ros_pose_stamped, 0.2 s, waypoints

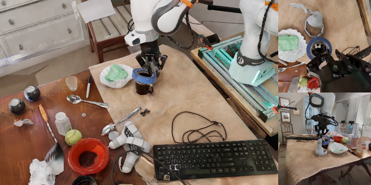R 446 -92 128, -6 27 -96, -64 73 24, 32. Camera 875 627 966, -29 -59 -75, -90 44 0
pose: {position: {x: 0.4464, y: -0.0923, z: 0.1284}, orientation: {x: -0.340, y: 0.930, z: 0.138, w: 0.017}}
gripper: {position: 0.0319}

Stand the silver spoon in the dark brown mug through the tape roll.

pose: {position: {x: 0.4486, y: -0.0960, z: 0.1264}, orientation: {x: -0.338, y: 0.932, z: 0.129, w: 0.013}}
gripper: {position: 0.0318}
